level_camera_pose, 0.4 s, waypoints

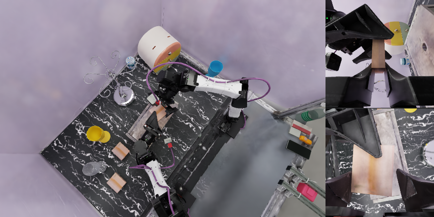R -2 819 233, -54 62 -57, -68 8 73, 89. L -28 806 204, 54 -2 84, -2 100 3, 21. Camera 1056, 1 96 28, 100 -1 0
R500705308446562443432508573089 L493702301554498584498600503021

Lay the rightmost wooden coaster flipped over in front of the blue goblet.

R501703309444562446434506575089 L493704301554500584500600500000
